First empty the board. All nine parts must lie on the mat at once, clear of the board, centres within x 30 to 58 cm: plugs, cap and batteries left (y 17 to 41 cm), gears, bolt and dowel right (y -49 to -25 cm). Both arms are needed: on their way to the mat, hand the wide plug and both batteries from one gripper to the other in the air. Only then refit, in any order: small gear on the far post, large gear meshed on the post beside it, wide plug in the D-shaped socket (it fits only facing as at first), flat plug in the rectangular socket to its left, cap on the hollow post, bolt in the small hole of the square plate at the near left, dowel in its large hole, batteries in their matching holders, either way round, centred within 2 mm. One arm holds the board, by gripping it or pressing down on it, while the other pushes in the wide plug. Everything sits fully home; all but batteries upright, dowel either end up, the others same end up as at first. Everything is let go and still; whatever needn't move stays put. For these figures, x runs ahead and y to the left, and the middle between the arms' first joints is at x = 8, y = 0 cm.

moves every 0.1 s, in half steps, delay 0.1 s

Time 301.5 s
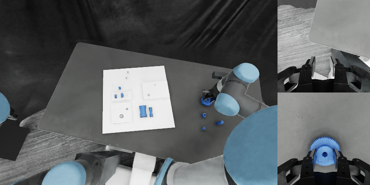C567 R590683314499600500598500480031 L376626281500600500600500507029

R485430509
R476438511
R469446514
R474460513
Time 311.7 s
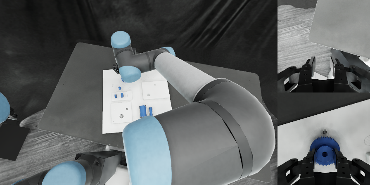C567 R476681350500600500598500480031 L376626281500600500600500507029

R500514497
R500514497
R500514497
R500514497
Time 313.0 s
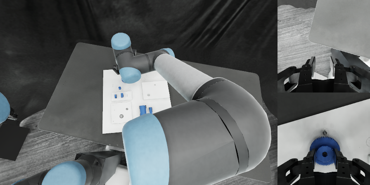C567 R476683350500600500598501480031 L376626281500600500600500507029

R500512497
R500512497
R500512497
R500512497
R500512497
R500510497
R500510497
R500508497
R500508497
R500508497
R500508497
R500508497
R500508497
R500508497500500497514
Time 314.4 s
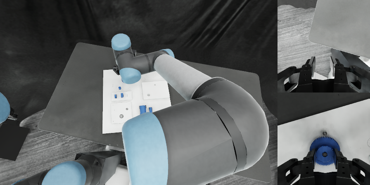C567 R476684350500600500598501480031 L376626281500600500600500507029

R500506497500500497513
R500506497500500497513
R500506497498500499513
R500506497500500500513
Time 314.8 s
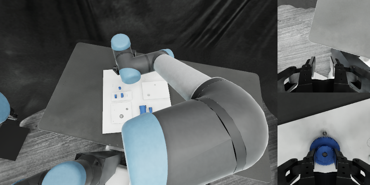C567 R476684350500600500598500480038 L376626281500600500600500507029

R498504499
R498494499
R498484499
R500468497
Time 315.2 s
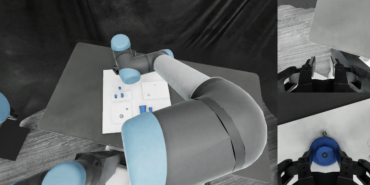C567 R476685350500600500598500480044 L376626281500600500600500507029

R500450497
R507440495
R513436493
R524442489
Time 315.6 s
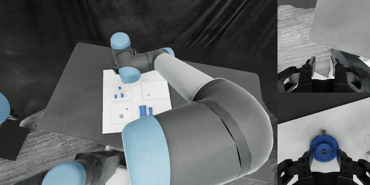C567 R477681350501600500598499480044 L376626281500600500600500507029

R531448486
R528462487
R520472491
R515482494
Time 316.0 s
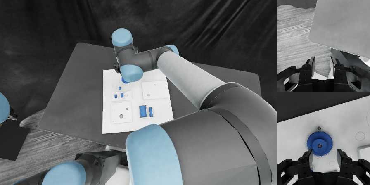C567 R479676348501600500598499480044 L376626281500600500600500507029

R508486496
R506490499
R504490498
R503492500
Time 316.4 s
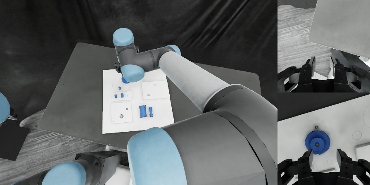C567 R480675348500600500598500480044 L376626281500600500600500507029

R503494500
hold
hold
hold
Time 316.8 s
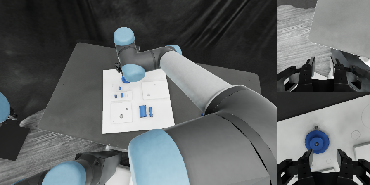C567 R481674348500600500598500480044 L376626281500600500600500507029

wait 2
R514502501
R557500502
R621500499
R697498490
R766498471
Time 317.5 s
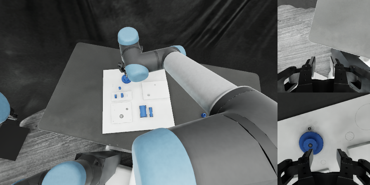C567 R487674348500600500598500480044 L376626281500600500600500507029

R724498471
R758500445
R782504412
R726504421
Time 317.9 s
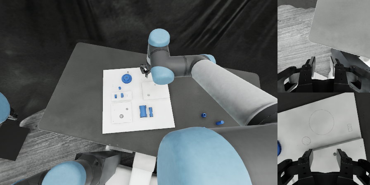C567 R517674344500600500598500480044 L376626281500600500600500507029

R749508386
R751514352
R696512375
R697518348
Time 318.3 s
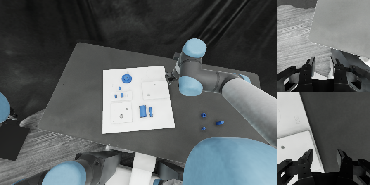C567 R547675331500600500598500480044 L376626281500600500600500507029

R681522330
R669526313
R646528312
R612528333
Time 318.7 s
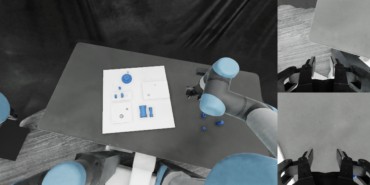C567 R570677312500600500598500480044 L376626281500600500600500507029

R576522372
R544516415
R523510452
R511504476
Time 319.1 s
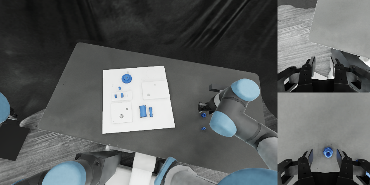C567 R581680295500600500598500480044 L376626281500600500600500507029

R506502489
R504500495
hold
hold
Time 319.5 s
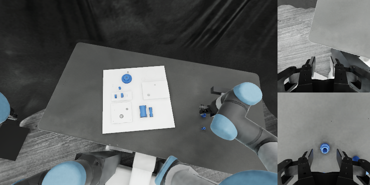C567 R582680293500600500598500480044 L376626281500600500600500507029

hold
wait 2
R499502502500500500486
R499504502500500500486
R499506502500500500486
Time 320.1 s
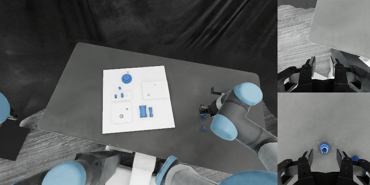C567 R583680293500600500598500480044 L376626281500600500600500507029

R497508500
R498510499499500502494
R498510499
R498512499
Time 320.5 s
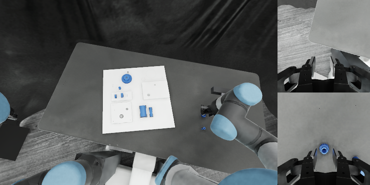C567 R583680293500600501598500480030 L376626281500600500600500507029

R498512499
R498512499
R498512499
R498512499
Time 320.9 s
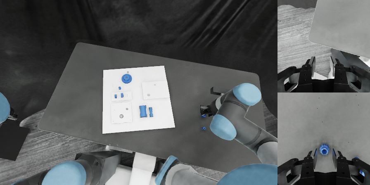C567 R583682293500600500598500480030 L376626281500600500600500507029

R498512499
R498510499
R498510499
R498510499
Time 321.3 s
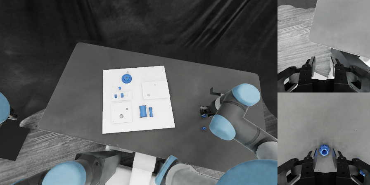C567 R583683293500600500598500480030 L376626281500600500600500507029

R498512499
R498512499
R498512499
R498512499
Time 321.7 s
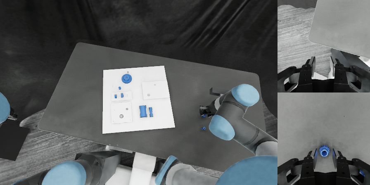C567 R583684293500600500598500480030 L376626281500600500600500507029

R498510499
R498508499
R498506499
R498506499
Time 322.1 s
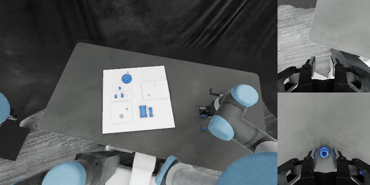C567 R583685293500600500598500480030 L376626281500600500600500507029

R498504499
hold
hold
hold
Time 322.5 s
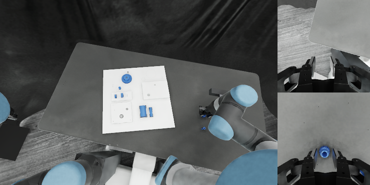C567 R582685293500600500598500480030 L376626281500600500600500507029

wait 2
R500500500500500500470
R500498500500500500470
R500498500500500500470
hold
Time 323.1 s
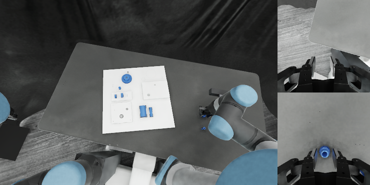C567 R582685293499600500598501480025 L376626281500600500600500507029

R499498502500500500480
R500498503501500498486
R500488503501500498486
R502478501501500498486
R500458503
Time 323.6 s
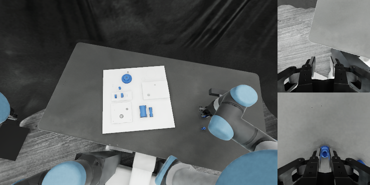C567 R582685293499600500598501480014 L376626281500600500600500507029

R500440503
R494432508
R486430512
R478438515
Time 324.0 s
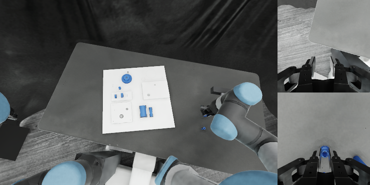C567 R582679293500600500598500480014 L376626281500600500600500507029

R471446520
R476462517
R484474513
R493484509
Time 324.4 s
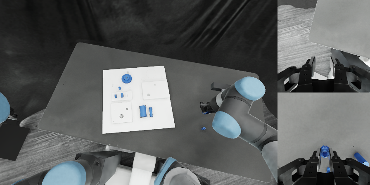C567 R579673295500600500598500480014 L376626281500600500600500507029

R498492506
R501494506
R502496504
R502496504
